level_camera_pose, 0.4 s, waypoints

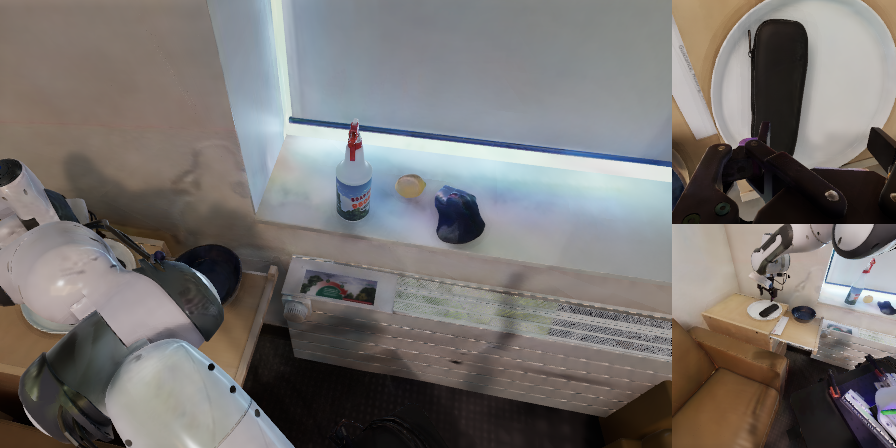R -599 877 557, -18 98 12, -89 -21 40, 85. Camera 988, 0 79 61, 100 0 0
R350719389482598512411479540085

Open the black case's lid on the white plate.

R355735385492600504412491546085
